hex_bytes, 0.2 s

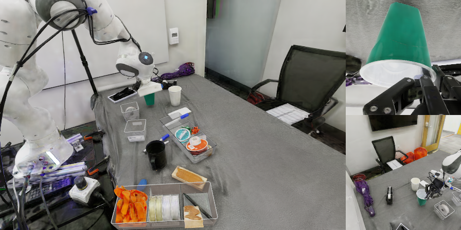R -234 487 1012, -27 75 60, -90 1 -43, 9. Camera 621, -4 57 82, 100 7 0

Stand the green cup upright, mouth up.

83980283C800800800FFF
